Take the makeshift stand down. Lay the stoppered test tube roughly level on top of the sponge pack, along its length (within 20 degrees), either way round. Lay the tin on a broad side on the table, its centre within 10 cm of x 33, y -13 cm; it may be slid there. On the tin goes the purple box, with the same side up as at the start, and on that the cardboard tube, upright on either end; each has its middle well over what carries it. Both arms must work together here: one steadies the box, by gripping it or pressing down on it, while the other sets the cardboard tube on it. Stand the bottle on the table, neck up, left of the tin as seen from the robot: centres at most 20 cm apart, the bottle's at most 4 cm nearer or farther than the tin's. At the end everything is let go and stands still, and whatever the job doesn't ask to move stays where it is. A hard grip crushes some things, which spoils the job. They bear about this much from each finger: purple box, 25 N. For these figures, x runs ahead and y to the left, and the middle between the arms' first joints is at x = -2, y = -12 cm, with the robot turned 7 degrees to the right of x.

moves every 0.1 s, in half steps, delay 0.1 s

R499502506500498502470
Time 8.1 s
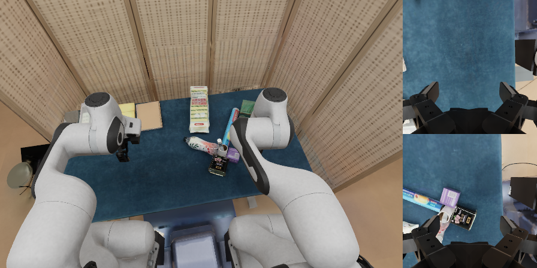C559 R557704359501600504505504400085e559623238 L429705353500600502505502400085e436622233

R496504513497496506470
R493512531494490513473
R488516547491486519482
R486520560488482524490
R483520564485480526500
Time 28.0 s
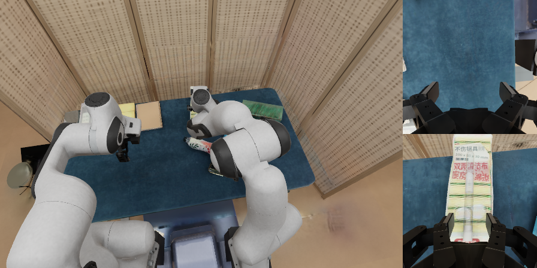C559 R502744436499588547600498507046e537631317 L429705353500600502505502400085e436622233

R544490443484476485500
R544494443482472485500
R527498464489484492500
R528496466491484492500
R534498455486476485500
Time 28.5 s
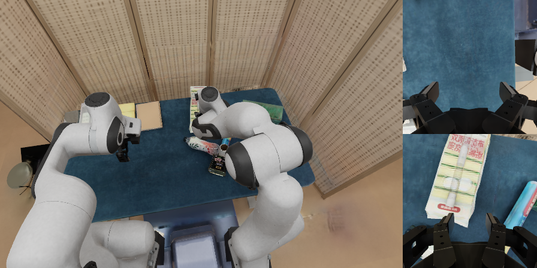C559 R512741424502593536596488527046e545623309 L429705353500600502505502400085e436622233

R531498461490484490500
R528490464491484492500
R532500455486476487500
R531500463490484490500
R530490465492484490500
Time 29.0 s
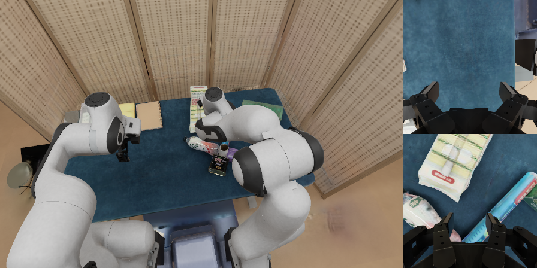C559 R521741414507596527587481545046e549621303 L429705353500600502505502400085e436622233

R534498453486476487500
R529498462489484492500
R530490467491484492500
R534498453486476485500
R529500460490484490500
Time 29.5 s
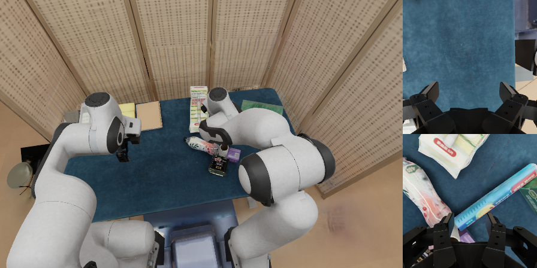C559 R529740404512597519576479562046e552618297 L429705353500600502505502400085e436622233

R530492465492484490500
R536498455486476485500
R530498465490486490500
R523504463493486493500
R525516450488480488500
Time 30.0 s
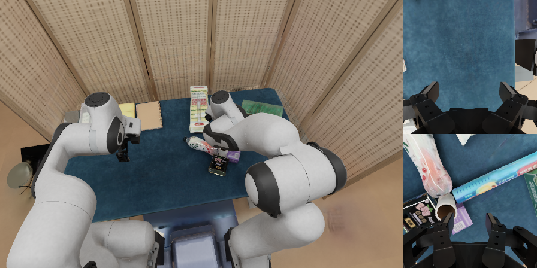C559 R537739395520597512563478575046e554616291 L429705353500600502505502400085e436622233

R523516449490484490500
R514514456495488493500
R513524449493486493500
R515538438492484490500
R512534441491484492500
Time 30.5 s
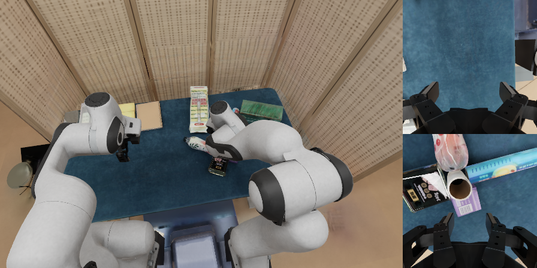C559 R542745381527596506549480585046e556615287 L429705353500600502505502400085e436622233

R512532443493486493500
R510534443493488493500
R504524462497492495500
R505516470497492495500
R507514473497492495500
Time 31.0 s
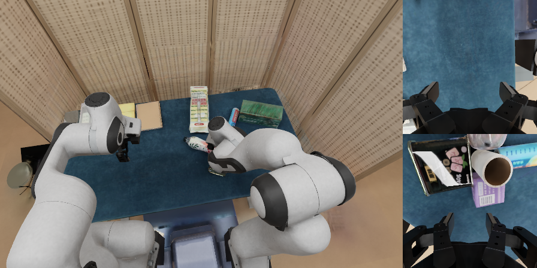C559 R545753369533594504539483591046e556615284 L429705353500600502505502400085e436622233

R506518466497494495500
R502514476498494498500
R501510484498494498500
R502508486
R502504490
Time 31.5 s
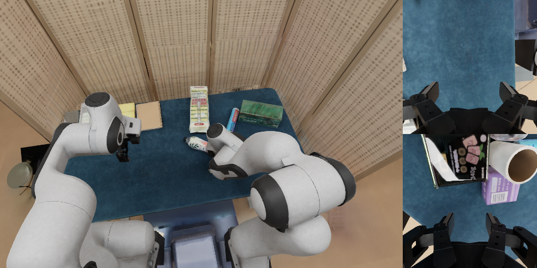C559 R546756363536593503533484593046e556615284 L429705353500600502505502400085e436622233

R502504490498498500500
R502506488
R502508486498496498500
R500508488
R499504494
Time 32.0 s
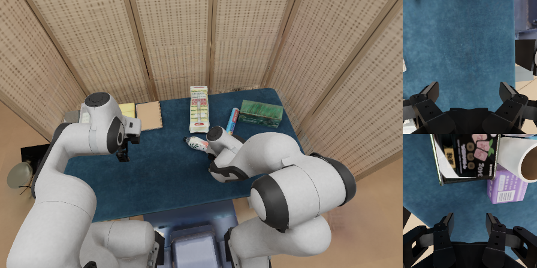C559 R547758360537593503531485594046e556615284 L429705353500600502505502400085e436622233

hold
hold
hold
R498518500498498500500
R498536502
R495562505500498500500
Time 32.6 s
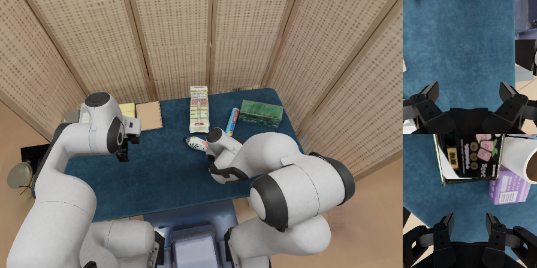C559 R546760359537593502530485594046e555615286 L429705353500600502505502400085e436622233

R494572511
R495556507500498500500
R484538509
R472524511
R447516511
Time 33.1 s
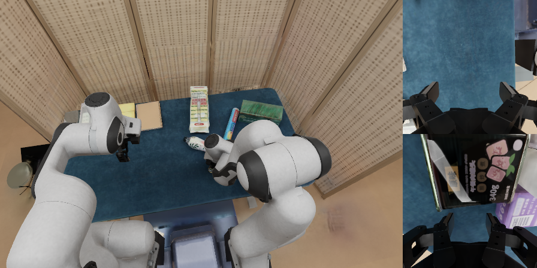C559 R544773361537593503529486595046e550619301 L429705353500600502505502400085e436622233

R433510511
R424500519502492502500
R428500518500486502500
R440504520501478508500
R448504521502472514500
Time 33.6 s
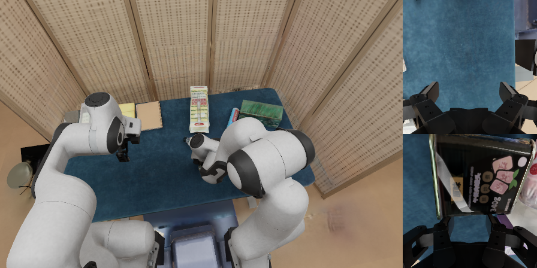C559 R527775365535593507521485597046e545622305 L429705353500600502505502400085e436622233

R452504518503468519500
R457504513501468518500
R451504512497468518500
R450504510495468517500
R450506508493470517500
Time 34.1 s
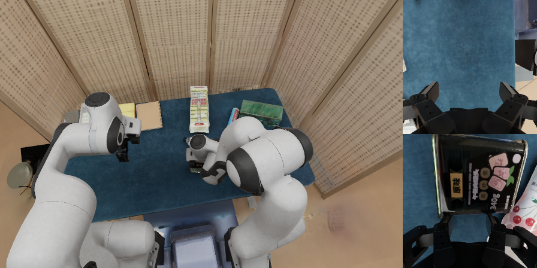C559 R515775369517597515495486599046e544623307 L429705353500600502505502400085e436622233

R451506504491472517500
R469504501494482511500
R474502500494486509500
R472502497494486509500
R468502497492486511500
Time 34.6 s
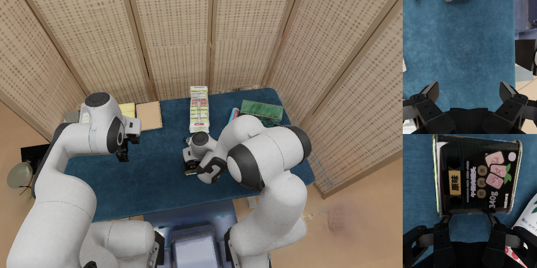C559 R505775370504599512476489597046e545624310 L429705353500600502505502400085e436622233

R476502498495488507500
R486502500497494504500
R488504498497496504500
R485504495495496505500
R483502495495496505500
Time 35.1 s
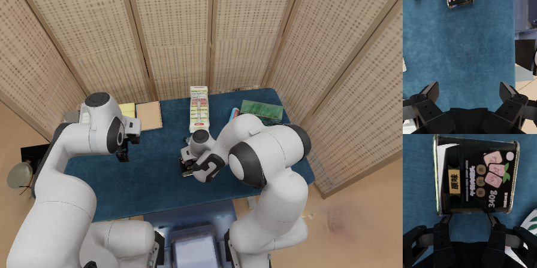C559 R501776370498600508469491595046e546625312 L429705353500600502505502400085e436622233

R483502495495496505500
R485502495495496505500
R490502496
hold
hold
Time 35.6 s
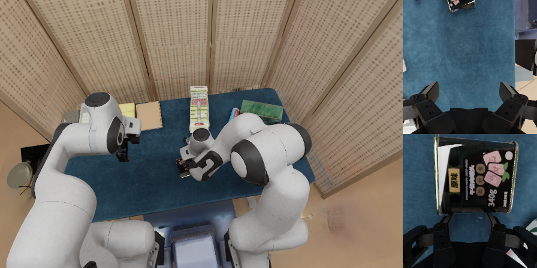C559 R498776369494600505467493594046e548625313 L429705353500600502505502400085e436622233

hold
hold
R502490500500500500526
R508480503500500500526
R523450508500500500523
R535430510500500500515
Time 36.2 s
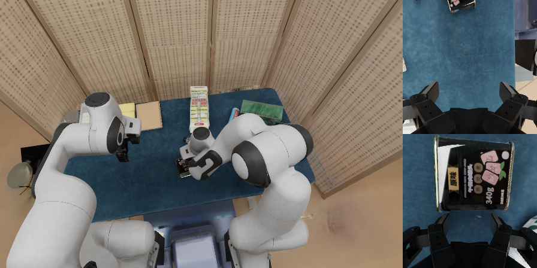C559 R499773370494600505467493594061e548624310 L429705353500600502505502400085e436622233

R553414513500504498507
R559414512498508498500
R572422517494514497500
R580430520492520497500
R577454523494520497500
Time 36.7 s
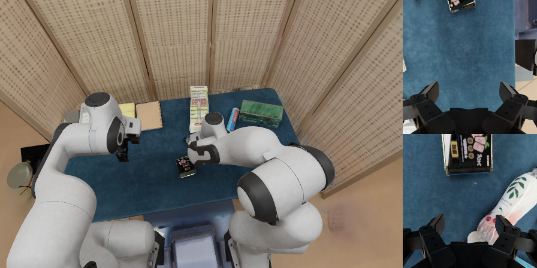C559 R513752374496600504475495597072e549616289 L429705353500600502505502400085e436622233

R565470525496516497500
R551482521496514497500
R532486514496508497500
R526494515498506498500
R524502516498506498500
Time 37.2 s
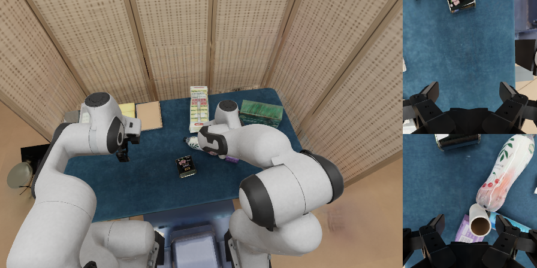C559 R527746379498600500488499599072e550616285 L429705353500600502505502400085e436622233

R531504522498506498500
R525502519
R518500513500504500500
R513500508
R512502510500504500500
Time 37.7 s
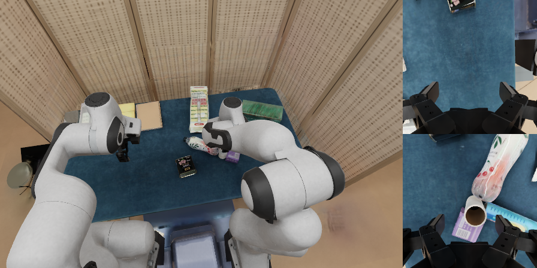C559 R532746382499600500492500600072e552616288 L429705353500600502505502400085e436622233

R510504510
R512506512
R512506510498502498500
R509504508
R505500505
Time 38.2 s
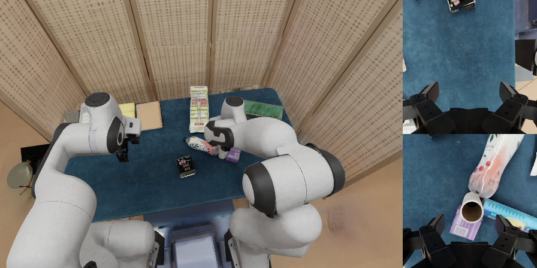C559 R534747385499600499494501600072e553616291 L429705353500600502505502400085e436622233

hold
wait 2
R502516500
R502532500
R500548500
R502546502
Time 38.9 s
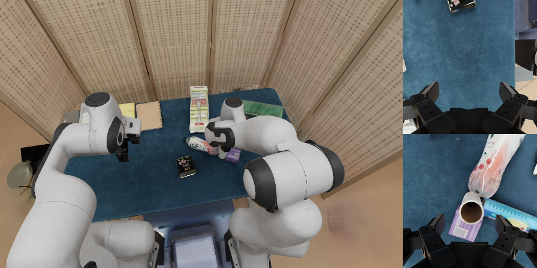C559 R534751385500600498494502600072e554617294 L429705353500600502505502400085e436622233

R502536502
R500528502
R500524502
R500520502
R500516502
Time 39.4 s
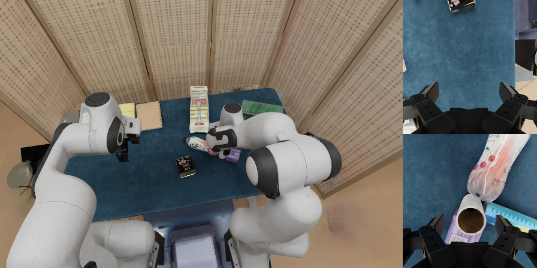C559 R535759385500600498494502600072e557619301 L429705353500600502505502400085e436622233

R498514500
R498516500
R500518500
R500514502
R500506502
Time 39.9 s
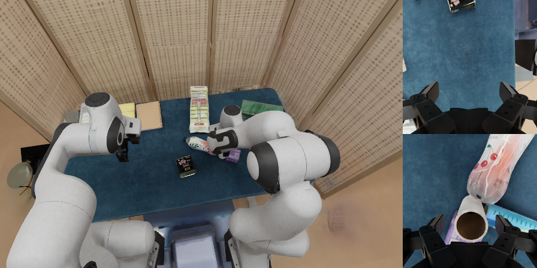C559 R535763385500600498494502600072e557620304 L429705353500600502505502400085e436622233

hold
hold
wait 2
R500500500502500500460
R500500500500500500460
R500500498500500500460
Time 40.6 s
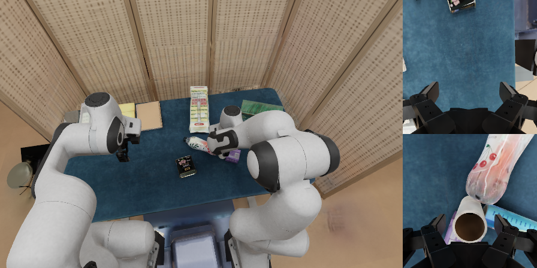C559 R534763385500600499494501600064e558621305 L429705353500600502505502400085e436622233

R500500500500500500460
R500498500500500500460
R500500500500500500460
R500500500500500500460
R500500500500500500460
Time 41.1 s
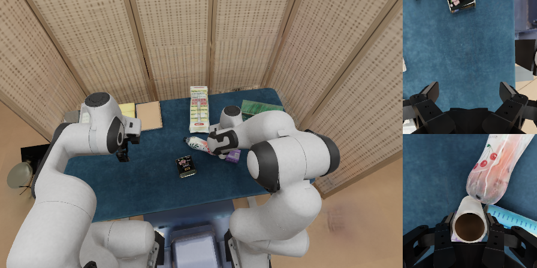C559 R534763385500600499494501600042e558620305 L429705353500600502505502400085e436622233

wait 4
R500490500 L510504502500496500500
R500480500 L521508506500494500500
R500458500 L547518512500488500500
R500444498 L562526517500482500500
R500456498 L549522512500486500500
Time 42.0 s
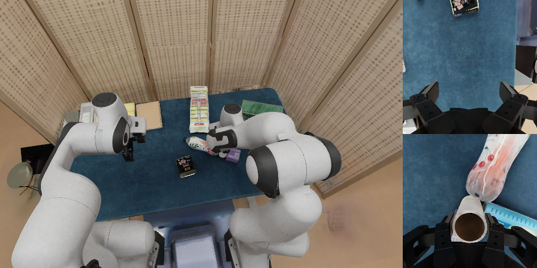C559 R535758385500600499494501600042e556619300 L435708354500600502512502401085e436621235

R502460498 L547520512500486500500
R504458499 L553520513500482498500
R506440501 L570526516500480500500
R502460498 L545518512500488500500
R511476498500502502490 L538514513500488500500
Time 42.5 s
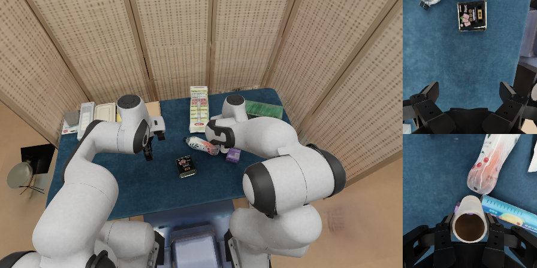C559 R535745385500600500494501600042e553616290 L449714358499600501526502403085e438619241

R523478498500504502490 L548518514500482498500
R533460498500504500490 L572528519500480500500
R517472495 L545518512500488500500
R523488496498504500490 L537512510500488500500
R541496497500508502490 L547516512500482500500
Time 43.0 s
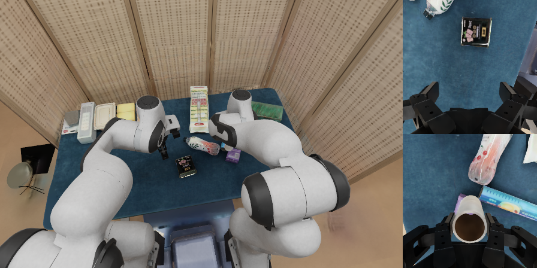C559 R540738384500600499497501600042e552615283 L461718361499600502539502408085e440617249

R560488496500510502490 L572528517498482500500
R536490494 L547520512498490500500
R534496494500506500490 L536514514500488498500
R548500494500510500490 L546516514502482500500
R570498494500512500490 L572528517500480500500
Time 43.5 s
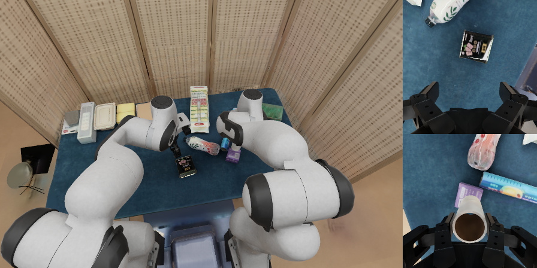C559 R551736384500600499505501600042e552615281 L473723364500600501551501414085e442616257

R543498495 L547520512498488500500
R535498496500504500490 L534514514500488500500
R548498494500508498490 L544516514500482502500
R570498492500512498490 L572526517500482502500
R543500495498506500490 L544518514500490500500
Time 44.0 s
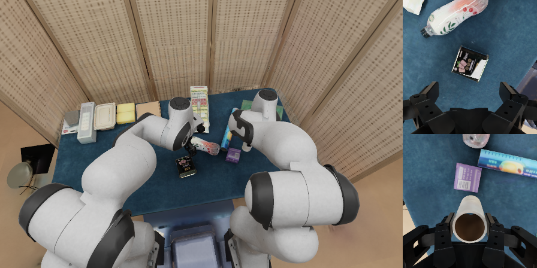C559 R565736382500600499514501599042e554615280 L488729367500600500563501423085e444615267

R535500496500506500490 L532514516500488500500
R547498496500508500490 L544518514500482500500
R572498494500510500490 L574528517500480500500
R545500496 L544520514500488500500
R533500498498506500490 L534514514502488502500
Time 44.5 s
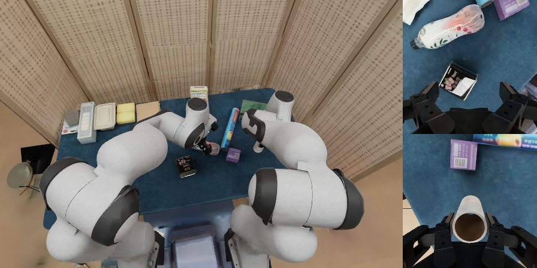C559 R579735381500600500521501598042e556615280 L501734370500600500573500432085e445616281

R541500497498508500490 L546516514502482502500
R566498495500510500490 L572528517500482500500
R543500499 L544520514498490500500
R526502500500504500490 L534514516500488500500
R524500500498506500490 L547514512502482502500
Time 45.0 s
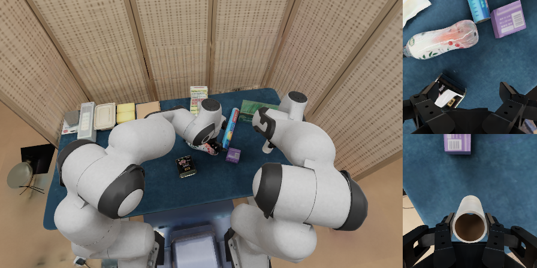C559 R589735380499600499527501596042e558615281 L512739374500600500582500442085e446620294

R543500497498506500490 L573528515500480500500
R529500497 L542522513500488500500
R512502500500502500490 L531516518500490500500
R506500499 L544520516502484502500
R514500498 L571534514500482502500
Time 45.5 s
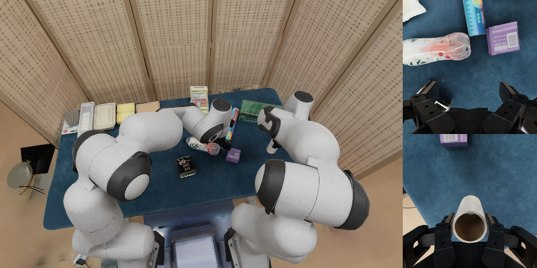C559 R595735380499600499531501595042e559615282 L524744377501600500589500454085e449624304

R512500500 L543526511500490502500
R504500501 L528520517500492500500
R500502502 L536524516502488500500
L557542512500488500500
L541534509500494502500
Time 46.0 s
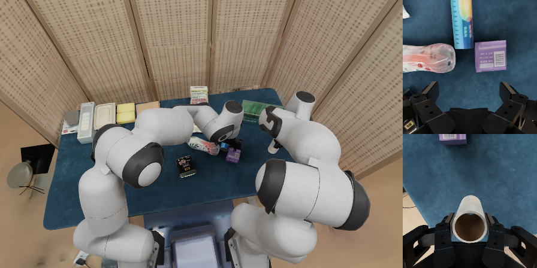C559 R596735379499600499531501595042e559615282 L537751379501600500594499465085e455631313

L522518514500494502500
L518512513502494502500
L527522507500496500500
L524524504500496500500
L513514508
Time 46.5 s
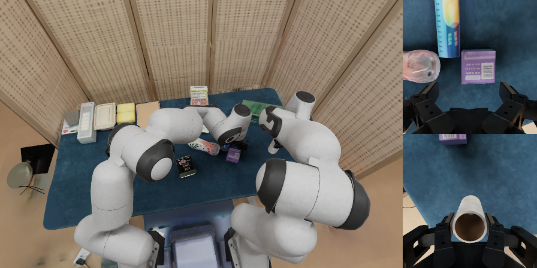C559 R597735379499600499531501595042e559615283 L545758381500600499595500469085e460638319

L511508508502496500500
L510506502
L508508503
L507508505
L511510506500498500500
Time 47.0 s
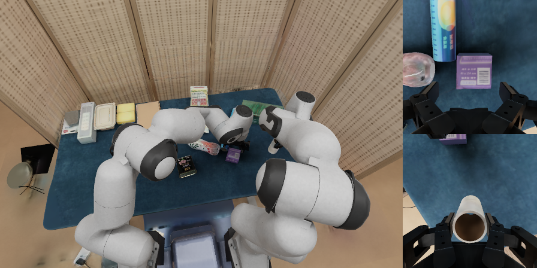C559 R597735379500600499531501595042e559615283 L547760382500600500596499471085e462640321

L511510504
L506506503
hold
hold
hold
